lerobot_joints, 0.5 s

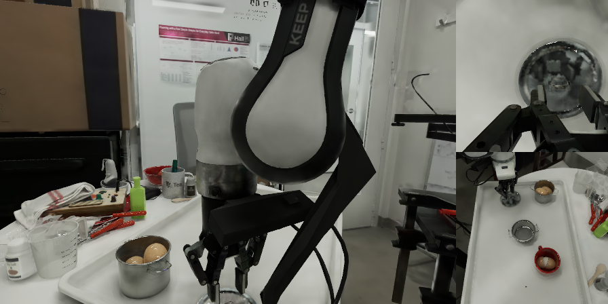R joints 29 44 -8 -125 17 167 44, 488 162 44, -2 -1 -100, 61 79 -2, 41. Camera 350 485 331, 39 -90 -18, -92 -40 1
{"j1.pos": 29.1, "j2.pos": 43.8, "j3.pos": -8.2, "j4.pos": -125.5, "j5.pos": 17.2, "j6.pos": 166.7, "j7.pos": 44.5, "grip.pos": 47}

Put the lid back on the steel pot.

{"j1.pos": 27.1, "j2.pos": 46.5, "j3.pos": -6.0, "j4.pos": -124.7, "j5.pos": 18.2, "j6.pos": 170.3, "j7.pos": 43.4, "grip.pos": 48}
